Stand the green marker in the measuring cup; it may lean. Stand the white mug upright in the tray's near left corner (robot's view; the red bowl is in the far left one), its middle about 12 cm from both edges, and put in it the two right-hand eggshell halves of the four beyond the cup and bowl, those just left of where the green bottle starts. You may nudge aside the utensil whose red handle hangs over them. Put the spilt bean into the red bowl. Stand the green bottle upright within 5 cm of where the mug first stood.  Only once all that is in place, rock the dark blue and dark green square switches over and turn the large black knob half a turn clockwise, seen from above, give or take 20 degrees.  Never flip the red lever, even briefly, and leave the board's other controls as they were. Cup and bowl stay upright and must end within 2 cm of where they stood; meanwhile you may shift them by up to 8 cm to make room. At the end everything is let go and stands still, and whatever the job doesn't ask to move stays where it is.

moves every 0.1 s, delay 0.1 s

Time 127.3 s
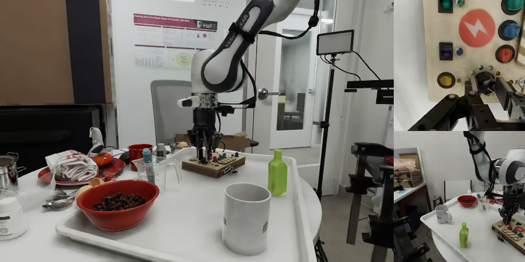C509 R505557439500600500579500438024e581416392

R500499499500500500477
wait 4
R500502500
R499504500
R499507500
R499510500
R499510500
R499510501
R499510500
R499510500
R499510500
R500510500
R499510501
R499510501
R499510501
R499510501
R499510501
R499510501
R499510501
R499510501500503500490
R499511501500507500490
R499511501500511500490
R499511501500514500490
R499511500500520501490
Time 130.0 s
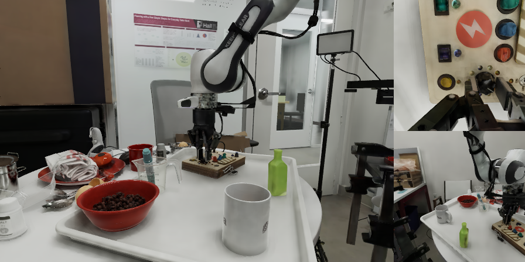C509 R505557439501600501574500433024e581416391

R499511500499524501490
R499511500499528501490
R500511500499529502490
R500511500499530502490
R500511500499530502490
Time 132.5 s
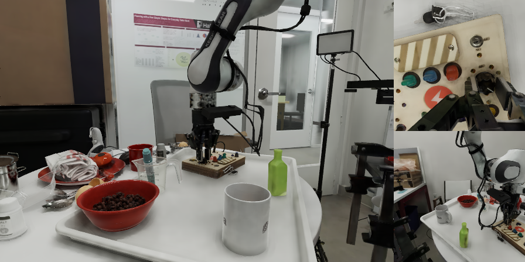C509 R505557439502600500418501443023e569415378

R500511500501530502490
R500511500500530502490
R500511500500530502490
R500511500500530502490
R500511500500530502490
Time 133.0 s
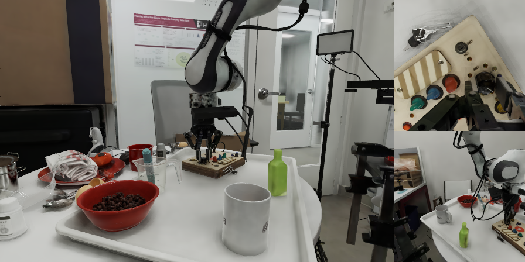C509 R505557439502600500403502477023e567415375

R500511499500530501490
R500511499500530501490
R500511499500530501490
R501511499499530501490
R501511499499530501490
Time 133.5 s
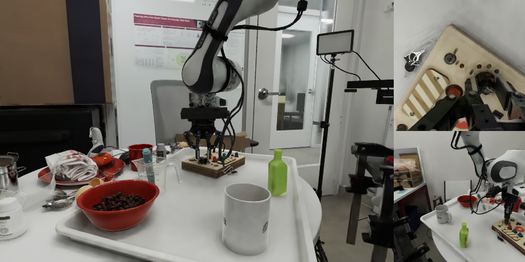C509 R505557439501600501401501513023e565416372

R501511499499530502490
R501511499499530501490
R501511499498530501490
R501511499498531501490
R501509499498522501490
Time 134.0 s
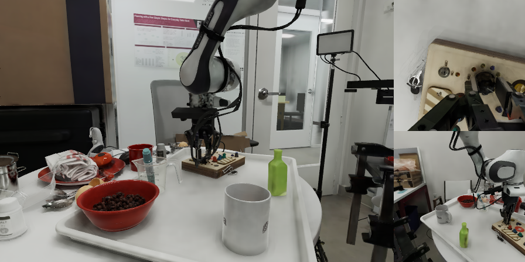C509 R505557439501600502413500548023e563416369

R500506500498513501490
R500503500498507501490
R500501500498504501490
R500501500498503501490
R500501500498502501490
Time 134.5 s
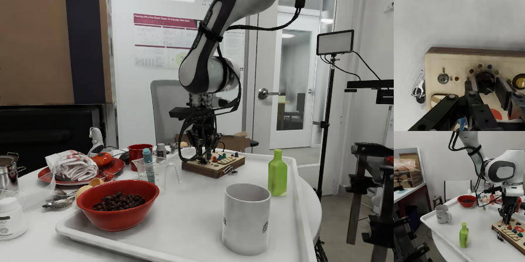C509 R505557439501600502420500560023e562417368

R500501500498502501490
R500501500498502501490
R500501500498502501518
R500501500498502501518
R500501501498502501518
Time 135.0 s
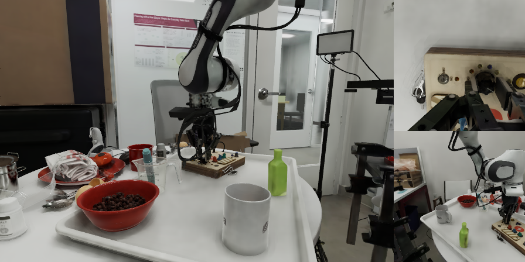C509 R505557439501600501420500561027e562417368

R500501501498500501511
hold
R500502501
R500502501
R500502501
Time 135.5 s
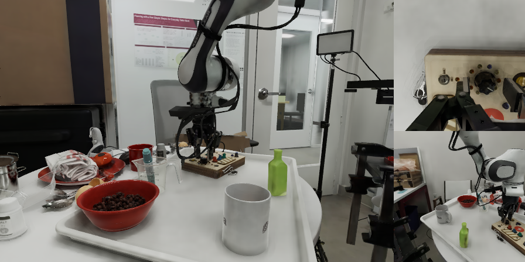C509 R505556438501600500422501562041e562417368

R500502501
R500502501
R499502501
R499502500
R499486499
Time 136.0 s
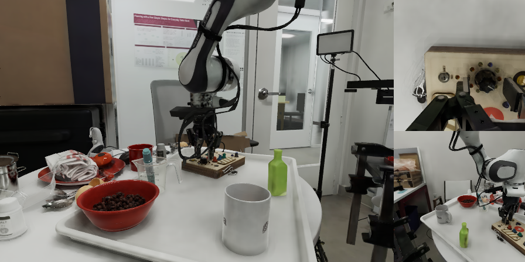C509 R505557439501600500421501561041e562416368

R499470498
R505451496
R512435493
R522431489
R530434484
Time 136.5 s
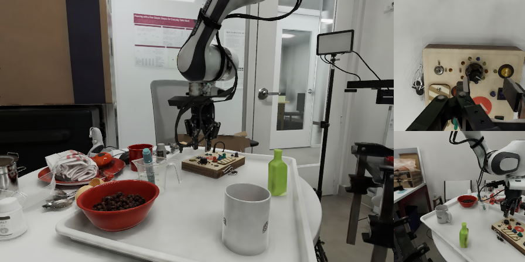C509 R503547440498600499421499561041e564411367

R532448481
R530460481501500497500
R525476484501500497500
R521487487501500497500
R518493490502500496500
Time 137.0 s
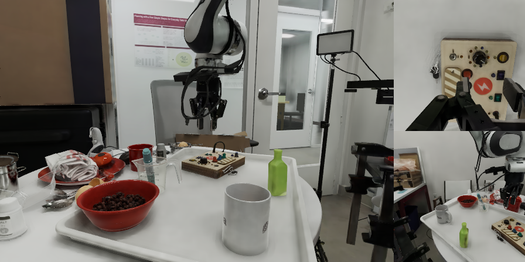C509 R508531438497600498421499562041e571399363

R516495492502499496500
R514495493502500497500
R512494494502500497500
R510494495
R507495496
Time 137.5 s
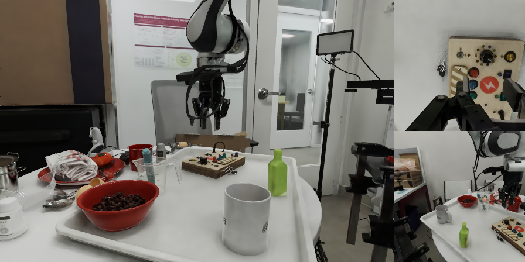C509 R510531437499600498420500560041e571397362

R504497498
R501499500
R499501502
R498502503
R498502502
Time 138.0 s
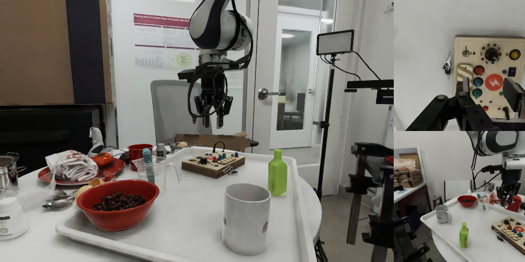C509 R512529435501600499421501561041e573395361

R498502502
R498502502
R498502501
R499502501
R499502501
R499502501
R499502501
R499502501
R498501501
R498501501
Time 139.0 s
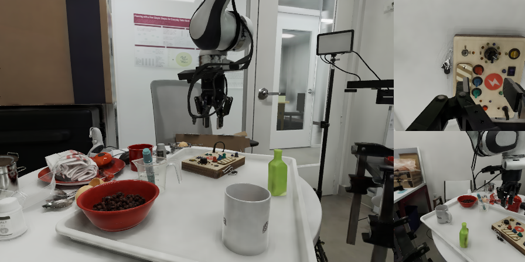C509 R512529436501600500421501562041e573395361

R498500501
R498500501
R498500501
R498500501
hold
hold
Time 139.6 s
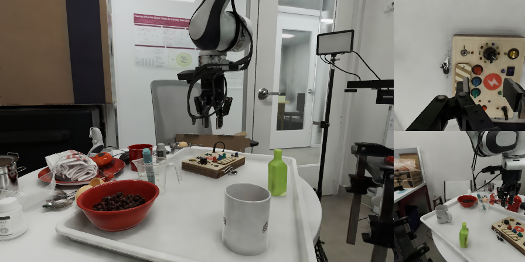C509 R512529436500600500421500561041e572396361

done
